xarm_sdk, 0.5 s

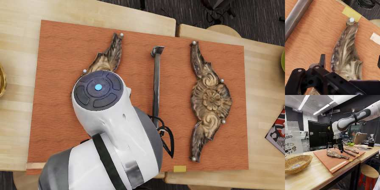R 396 131 110, -29 -14 -94, -44 90 0, 89. Camera 449 193 732, 12 -24 -96, -5 -97 24
arm.set_servo_cartesian([395.6, 130.6, 109.8, 180.0, -19.2, -153.8])
arm.set_gripper_position(845)

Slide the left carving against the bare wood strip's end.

arm.set_servo_cartesian([414.7, 140.1, 77.4, 179.5, -19.1, -154.3])
arm.set_gripper_position(850)
